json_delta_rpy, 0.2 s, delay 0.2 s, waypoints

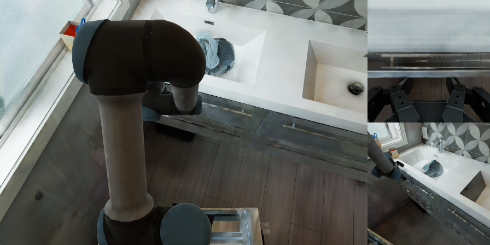R 515 280 -124, 29 0 -96, 0 -100 0, 55. Camera -12 -7 814, 41 15 -90, 31 -95 -2

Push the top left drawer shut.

{"arm": {"position": {"x": -39.5, "y": -0.3, "z": 34.2}, "rotation": {"roll": 0.1, "pitch": -0.5, "yaw": -0.2}, "grip": 0.88}}
